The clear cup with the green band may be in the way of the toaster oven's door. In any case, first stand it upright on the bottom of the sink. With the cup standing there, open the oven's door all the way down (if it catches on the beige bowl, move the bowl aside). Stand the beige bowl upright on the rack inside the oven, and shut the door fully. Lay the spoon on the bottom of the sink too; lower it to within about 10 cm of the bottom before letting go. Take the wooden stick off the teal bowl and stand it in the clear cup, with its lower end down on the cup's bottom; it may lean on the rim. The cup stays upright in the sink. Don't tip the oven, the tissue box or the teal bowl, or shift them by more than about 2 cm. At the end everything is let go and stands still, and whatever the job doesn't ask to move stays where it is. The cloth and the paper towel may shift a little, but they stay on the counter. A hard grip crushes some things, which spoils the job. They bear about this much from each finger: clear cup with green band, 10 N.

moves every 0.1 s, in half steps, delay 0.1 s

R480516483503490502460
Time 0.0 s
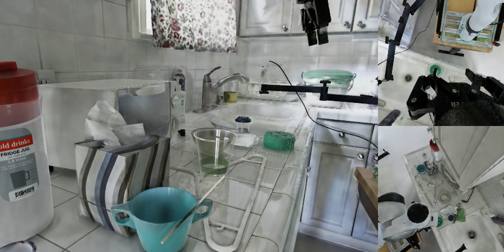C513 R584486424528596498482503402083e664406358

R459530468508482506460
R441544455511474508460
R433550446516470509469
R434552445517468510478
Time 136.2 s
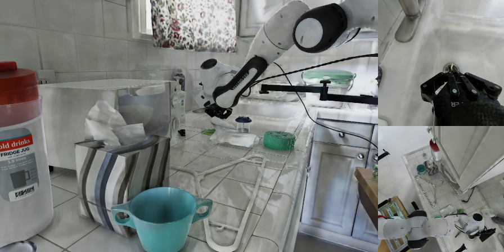C513 R540566552525578557593497463003e590472426

R487518518508498503497
R487514518508500503497
R487512518508500503497
R488512516508500503497
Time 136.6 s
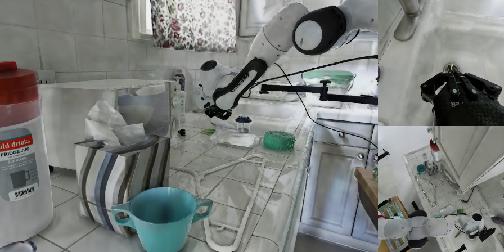C513 R539567552525578558593497463003e590474426

R489512515506500502497
R492508511
R494502508
R495498504
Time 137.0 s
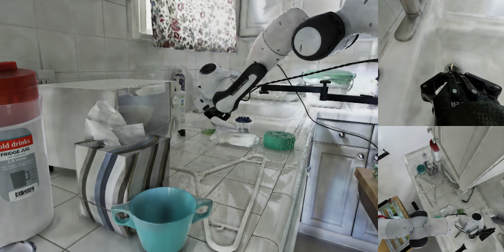C513 R539569553525577559593499463003e590477427

R497496500
R498496499
R501498496
R501500496
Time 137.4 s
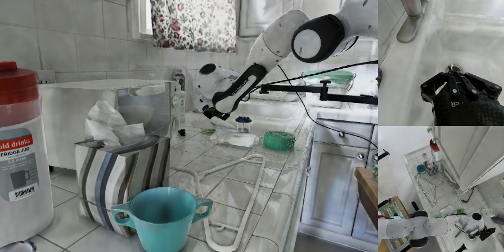C513 R538569554524576560593500463003e590478427

R502502494
R502502494
R504500495
R504500495
R504500495
R504500495
R504500495
R502500497
R502498497
R502496497
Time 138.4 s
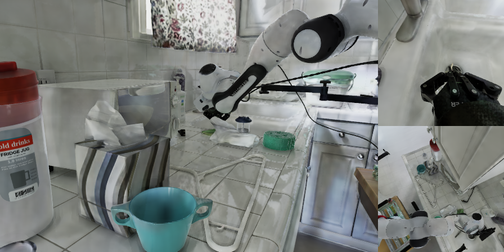C513 R538570554524576560593500463003e590478427

R501496498
R501496498
R501496498500500500540
R501496498500500500540
R501496498500500500540
R500498497500500500540
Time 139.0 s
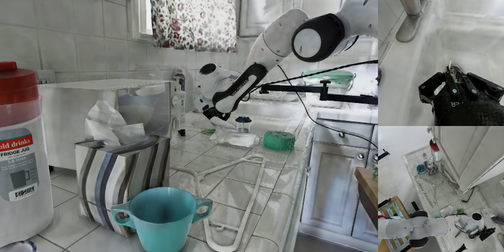C513 R538569554524576560593500463018e590477427

R495478489500500500540
R491458479500500500540
R488436469500500500540
R485420459500500500535
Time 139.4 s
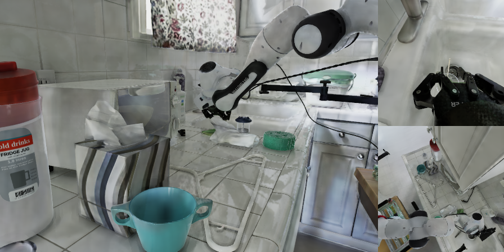C513 R538566553524577560593499463052e589474426

R488406452500500500527
R491400447500502500519
R495392442500504500510
R500386438
